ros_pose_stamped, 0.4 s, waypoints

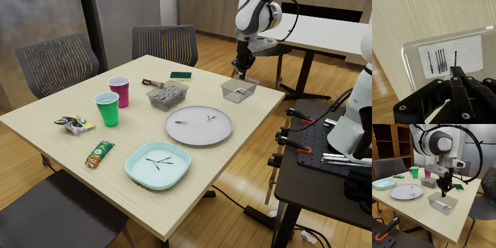R 431 -279 96, -3 0 -100, 49 87 -1, 3. Camera 215 790 583, 35 -74 -58, -91 -42 -1
pose: {position: {x: 0.4315, y: -0.2788, z: 0.0963}, orientation: {x: -0.252, y: -0.968, z: 0.003, w: 0.012}}
gripper: {position: 0.0030}

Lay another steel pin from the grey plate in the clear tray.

pose: {position: {x: 0.4395, y: -0.2846, z: 0.0490}, orientation: {x: -0.164, y: -0.986, z: 0.001, w: 0.000}}
gripper: {position: 0.0000}
